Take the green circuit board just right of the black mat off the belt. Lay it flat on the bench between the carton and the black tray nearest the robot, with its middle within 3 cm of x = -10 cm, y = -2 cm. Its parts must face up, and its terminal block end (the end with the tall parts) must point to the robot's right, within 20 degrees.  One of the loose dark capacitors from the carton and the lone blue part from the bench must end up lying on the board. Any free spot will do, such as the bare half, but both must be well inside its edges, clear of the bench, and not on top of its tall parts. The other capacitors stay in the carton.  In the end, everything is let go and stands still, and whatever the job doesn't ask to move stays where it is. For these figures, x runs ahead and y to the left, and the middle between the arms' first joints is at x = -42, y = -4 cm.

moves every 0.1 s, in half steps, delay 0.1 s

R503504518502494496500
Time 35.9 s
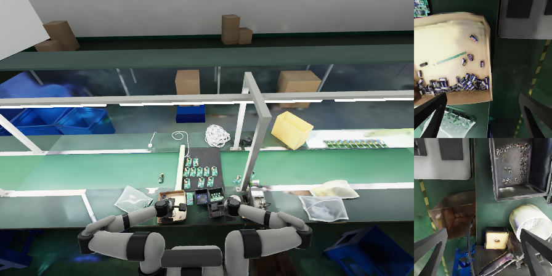C545 R533770349500600500497500600090e590684298 L442771348498600501504501400089e390682294

R508508536504488492500
R511514556506480488493
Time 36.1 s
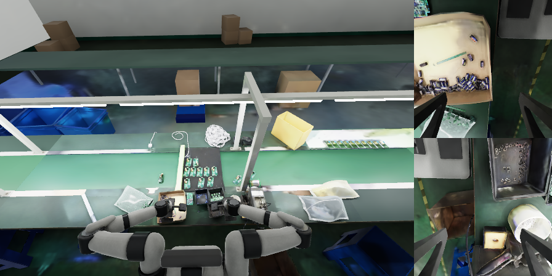C545 R534771351501600501495499600090e590684299 L442771348498600501504501400089e390682294

R512514568508474487492
R507510554506480491500e483494527 Le508482504
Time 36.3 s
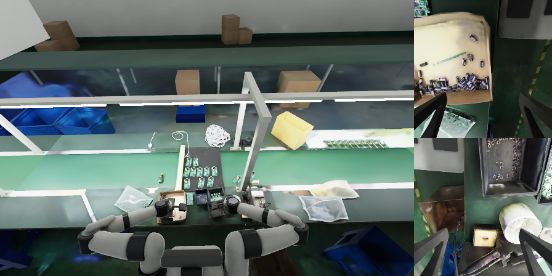C545 R535773356506600503488497599085e589685301 L442771348498600501504501400089e390682294

R508510553505480489495e481496526 L512508503500500500494e514490520
R509510565508476487500 L529508516502500499495
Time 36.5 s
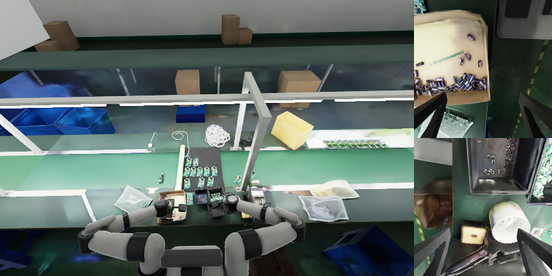C545 R536775361509599505481497598081e587685304 L441772347497600499505500400088e391681295

R509506560509480489500 L533508516
R506508553506480491495 L542520514500500500487
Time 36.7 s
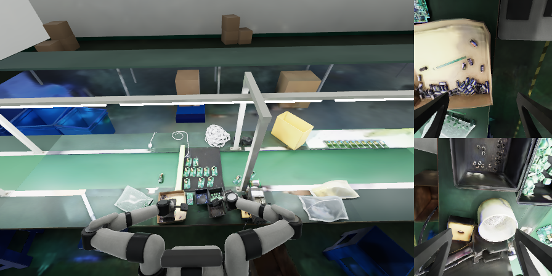C545 R538776368513599509473495596077e585686307 L445772349498600500504500400084e392682297

R510512559506478488495 L553532516500500500487
R513512560506480488500 L563532516500502497493
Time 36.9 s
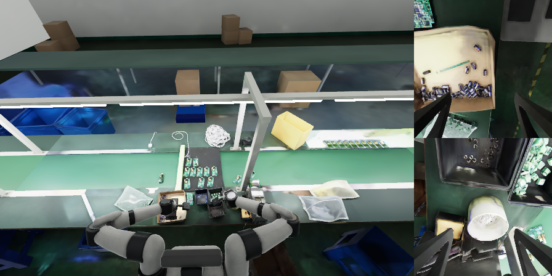C545 R538778373515598512466494594073e584687309 L448774351497600500505501400074e394685301

R509508557506480488495 L564530518499502498486e538538556
R507508559506478488495 L562532522500500500486e544538557
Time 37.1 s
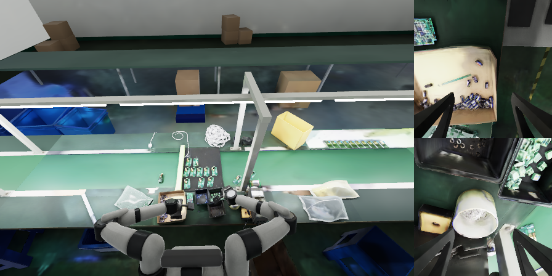C545 R540779378518597515459493591071e582688311 L454777353498600500504500400067e397690307

R509510560506478488500 L570532522499502498493
R509510560506480488496 L570532519499502498487
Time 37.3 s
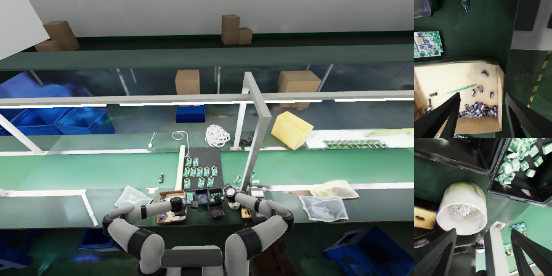C545 R541780384521596519452493587067e581690313 L460780356498600501504501400056e401694312

R509512560506480488495 L568536516499500498487
R507514559506478488500 L569534517499500498492
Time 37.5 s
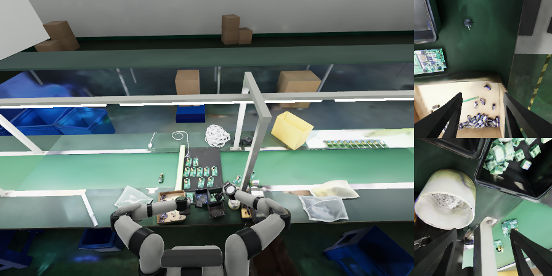C545 R542781390524594523446494584064e579691316 L467783357499600500504500400046e405699317

R507516561507476490495 L568532520500502500488
R508518563507476490495 L568532523502502499488
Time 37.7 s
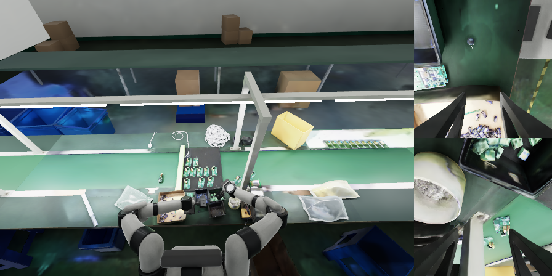C545 R543783396527593527439495579061e577693318 L473787359500600500505500400039e410704321

R508514556506480488500 L560526519502502499493
R509516557506478488500 L543524511
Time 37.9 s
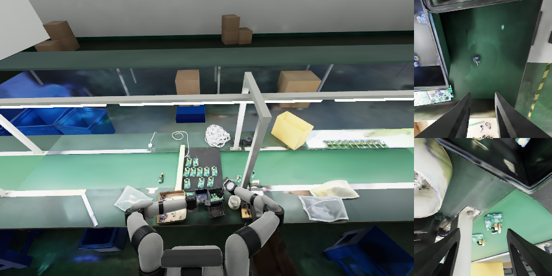C545 R545784402528591531433495574057e574694320 L479790361500600500504500400029e415707324

R512518565506474488500 L529522509
R513514552506480491500 L517518507
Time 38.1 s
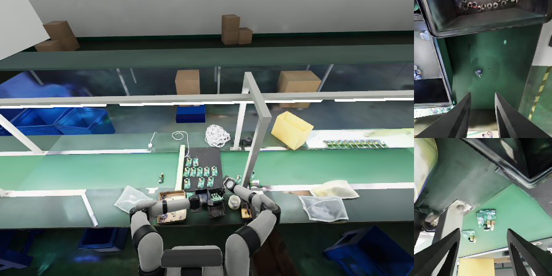C545 R546786409529588536427497568057e572696323 L483792362501600500504500400029e419710325

R518514549506482491500 L510516503
R524518557506476488500 L502516503
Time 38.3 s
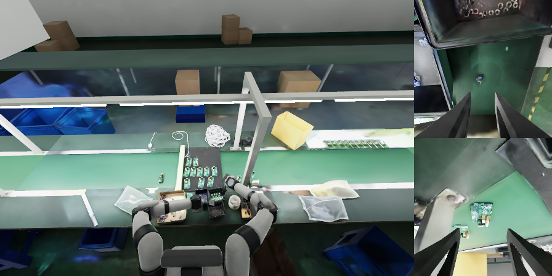C545 R549787414530586540422498563057e569698325 L485793363501600500504500400029e421711326

R522516551506480488500 L498516501e506496505
R519516540505484489500 L498508501e506490505
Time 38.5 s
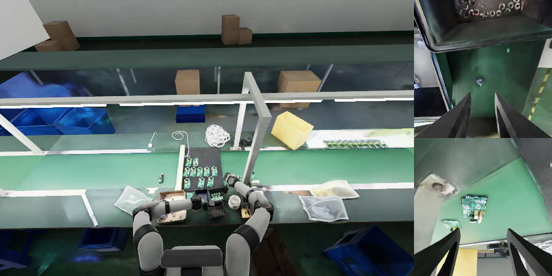C545 R551789420531584545418500557057e566700327 L485795363500600500505500400029e421712326

R515516538504482492500
R512512538504484495500
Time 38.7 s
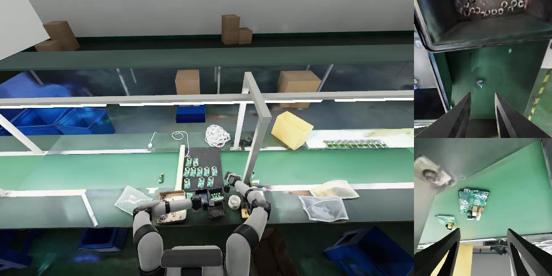C545 R553790424531582548414502551057e563702328 L485796363500600500505500400029e421712326

R513510525501490494500
R507512517502492496500
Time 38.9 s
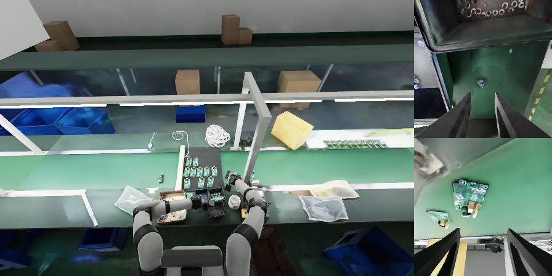C545 R555791428531580551412504548057e560703330 L485795363500600500505500400029e421711326

R500516514500492497500
R504518509499494498500
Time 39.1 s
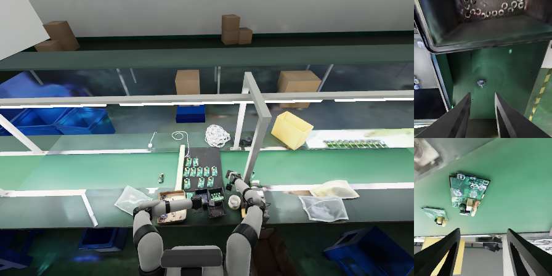C545 R556792430531579553411504545057e558704331 L485795363500600500505500400029e422711326

R503512505
R498510501
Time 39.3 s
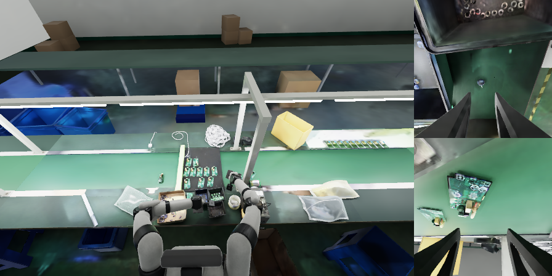C545 R556793431530579553410505544057e556705332 L485796363500600500505500400029e422711326

R499512498
R499514498
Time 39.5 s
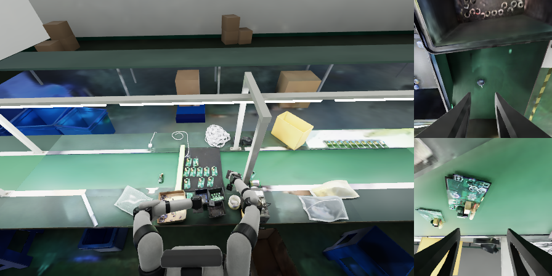C545 R556794431530579553410505543057e556706332 L485796363500600500505500400029e422711326

R502510499
R502510499
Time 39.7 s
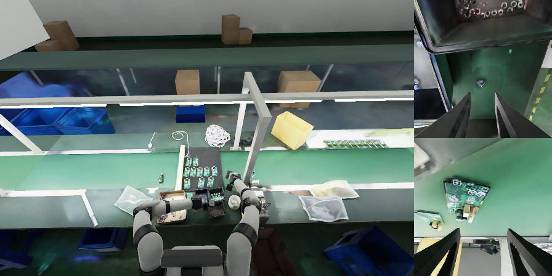C545 R556795431530579553410505543057e555706332 L485796363500600500504500400029e422711326

R502510499 Le503488505
R500510497 Le503488505
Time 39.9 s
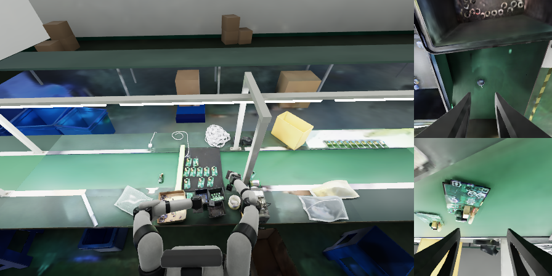C545 R556795431530579554410505543057e554707332 L485796363500600500504500400029e422711326

R500508497
hold
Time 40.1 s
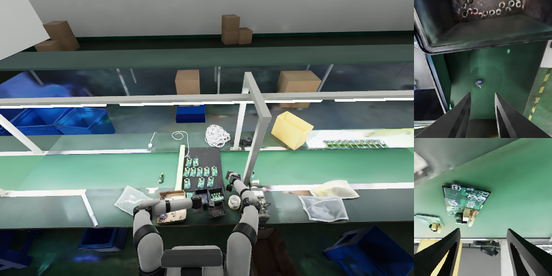C545 R556796431530579553410505543057e554707333 L485796363500600500504500400029e422710327

hold
hold
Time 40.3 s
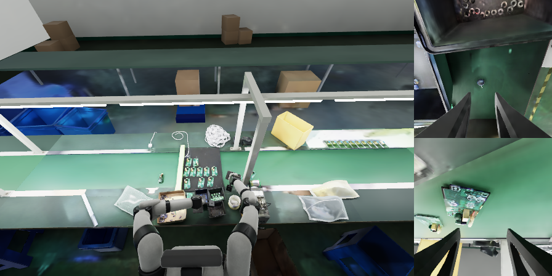C545 R556796431530579553410505543057e554707333 L485796363500600501504501400029e422710327

hold
R506502498501502502500 L502512499499494498494
R510504500503506505500 L501526502499488498494
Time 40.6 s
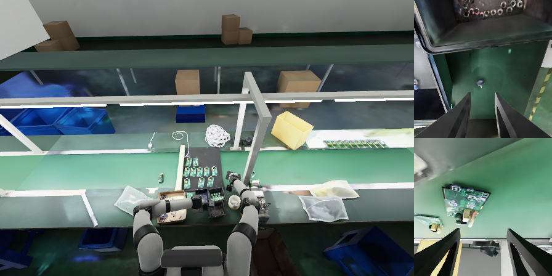C545 R556797431530579553410505543057e554707333 L485796363500600501505501400028e422710327

R513506501505508507500 L502534499500486500500
R517504503507508507500 L501536492498486501500
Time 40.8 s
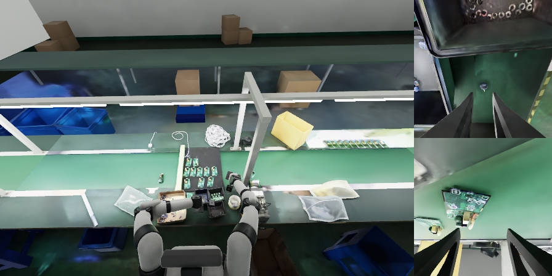C545 R556797431529579553410503544057e554708332 L485798364501600501509501400024e423713327

R513508501505506504500 L503524493497492500500
R512514499 L502516499
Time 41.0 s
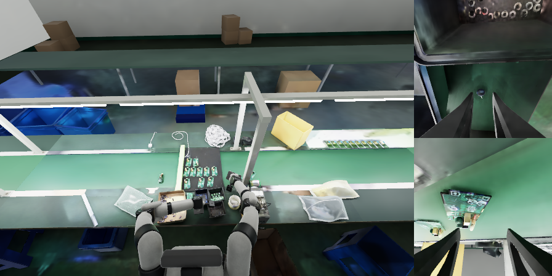C545 R558798431529579554411501546057e554709332 L485801363500600500512500401024e424716326

R503516500 L498512501
R500516503 L500510500
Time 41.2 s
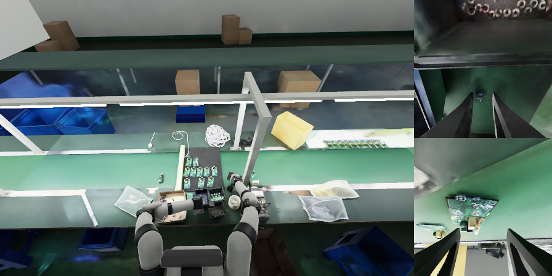C545 R559799431529579554412500547057e554710332 L485803363500600500514500401024e424717326

R495510503501500502494 L502508499
R496504501500500500494
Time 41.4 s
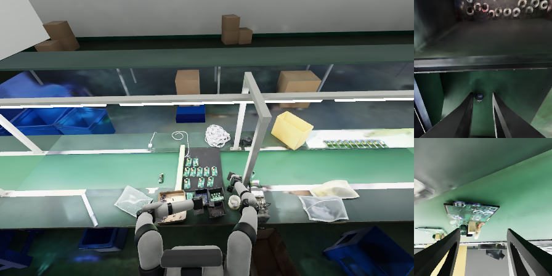C545 R559801431529579554412500548056e553711332 L485803363500600499514499401024e424717326

R497498502500500500489 Le503490505
R497498502500500500489 Le503490505
